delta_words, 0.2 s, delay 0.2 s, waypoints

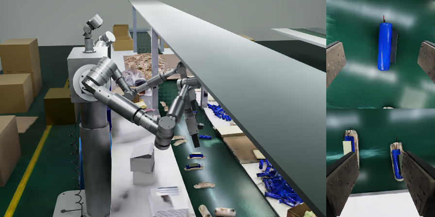R 156 722 1510, 26 97 1, 5 0 -100, 43. L 185 787 2191, 24 97 10, 38 1 -92, 78. Camera 842, 0 34 94, 100 0 0

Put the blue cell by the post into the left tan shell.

R right 2 up 1 ccw 1 close 1 L right 7 up 2 away 1 tipaway 0
